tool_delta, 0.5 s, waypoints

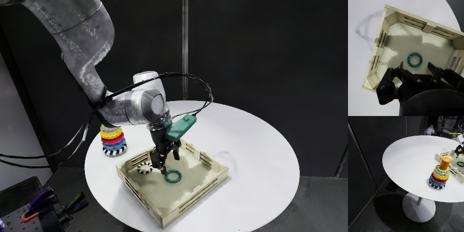R -19 518 556, 21 97 -13, -52 0 -85, 84. Camera 568, -1 49 87, 100 2 0

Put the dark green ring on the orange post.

R500504531500500500501
